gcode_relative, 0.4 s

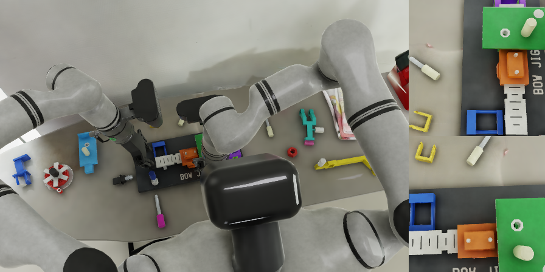R 274 1 63, 17 1 -98, 2 -100 0, 20. L 325 150 91, 1 -25 -97, -100 -2 0, 32. Camera -61 85 870, 47 -9 -88, -20 -98 0

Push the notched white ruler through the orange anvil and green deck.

T1 G91 G1 X0.2 Y1.6 Z0.6 A0.2 B0.0 C0.0 S34.7
T2 G91 G1 X0.0 Y0.0 Z0.0 A0.0 B0.0 C0.0 S31.8
